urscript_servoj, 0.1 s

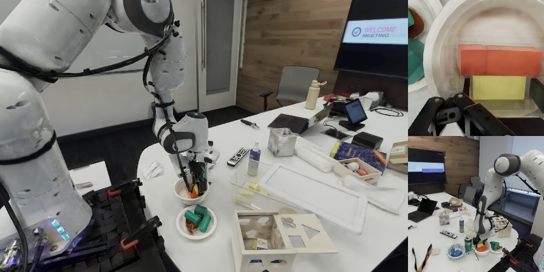R joints 13 47 0 -133 18 180 4, 453 82 40, 0 1 -100, 17 99 1, 72. Camera 133 -493 636, 46 76 -46, 85 -52 0
servoj([0.2283, 0.8199, -0.0011, -2.3168, 0.3095, 3.1378, 0.0689])
rq_move(46)

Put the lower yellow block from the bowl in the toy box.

servoj([0.2268, 0.8348, -0.0002, -2.3040, 0.3090, 3.1400, 0.0686])
rq_move(162)
